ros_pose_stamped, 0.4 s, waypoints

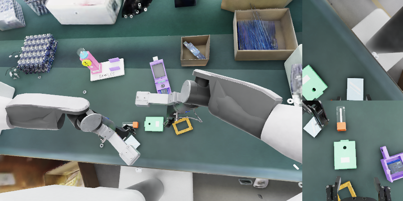R 332 -130 72, 4 38 -92, 100 -9 0, 70. L 231 23 51, -10 -18 -98, -78 63 -4, 55. Camera 152 -204 737, 33 19 -92, 6 -98 -18
right_pose: {position: {x: 0.3324, y: -0.1302, z: 0.0720}, orientation: {x: -0.723, y: -0.663, z: -0.147, w: 0.131}}
right_gripper: {position: 0.0697}
left_pose: {position: {x: 0.2309, y: 0.0232, z: 0.0511}, orientation: {x: 0.427, y: -0.898, z: 0.060, w: 0.084}}
left_gripper: {position: 0.0549}

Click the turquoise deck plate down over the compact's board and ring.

right_pose: {position: {x: 0.3041, y: -0.0909, z: 0.0596}, orientation: {x: -0.692, y: -0.696, z: -0.134, w: 0.136}}
right_gripper: {position: 0.0704}
left_pose: {position: {x: 0.2399, y: 0.0216, z: 0.0707}, orientation: {x: 0.463, y: -0.872, z: 0.113, w: 0.107}}
